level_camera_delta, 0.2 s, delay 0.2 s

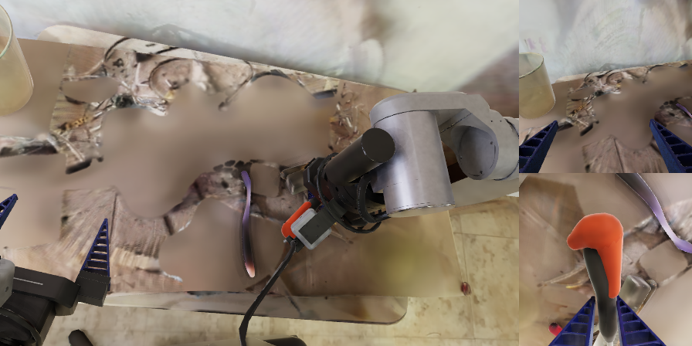R 252 613 162, 0 100 0, -73 0 68, 24. L -123 491 96, 21 28 94, 97 2 -22, 103. Camera 694, 23 92 31, 97 -24 0

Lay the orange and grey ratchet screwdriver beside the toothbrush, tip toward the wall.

R479508486500465500476
